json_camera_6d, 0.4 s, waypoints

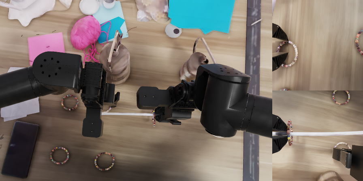R 70 69 916, -31 30 90, -5 -95 30, 7. L -92 38 984, 6 23 97, -99 -7 8, 24. Camera 974, 0 -30 -96
{"right": {"position": [0.070, 0.069, 0.916], "rotation": [-0.950, -0.051, -0.307, -0.045, -0.954, 0.298], "gripper": 0.007}, "left": {"position": [-0.092, 0.038, 0.984], "rotation": [-0.090, 0.969, -0.228, -0.994, -0.074, 0.078], "gripper": 0.024}}

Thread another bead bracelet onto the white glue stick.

{"right": {"position": [0.070, 0.069, 0.916], "rotation": [-0.950, -0.050, -0.307, -0.046, -0.954, 0.298], "gripper": 0.000}, "left": {"position": [-0.090, 0.044, 0.989], "rotation": [-0.092, 0.968, -0.232, -0.994, -0.076, 0.075], "gripper": 0.024}}
